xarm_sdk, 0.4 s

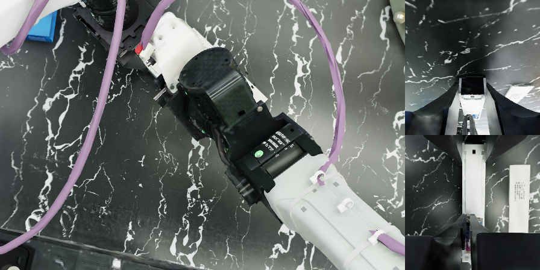R 288 48 45, 40 60 -70, 84 -55 1, 6. L 338 115 15, -7 -11 -99, 84 -55 0, 28. Camera 143 -9 767, 13 3 -99, 22 -98 0
right.set_servo_cartesian([287.6, 48.4, 45.1, 179.6, -45.8, 57.2])
right.set_gripper_position(58)
left.set_servo_cartesian([338.0, 115.3, 15.1, -179.9, 7.5, 56.9])
left.set_gripper_position(262)

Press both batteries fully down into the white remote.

right.set_servo_cartesian([274.7, 29.4, 23.9, 180.3, -40.4, 56.6])
right.set_gripper_position(45)
left.set_servo_cartesian([339.4, 135.4, -6.9, -177.0, 3.1, 57.9])
left.set_gripper_position(168)
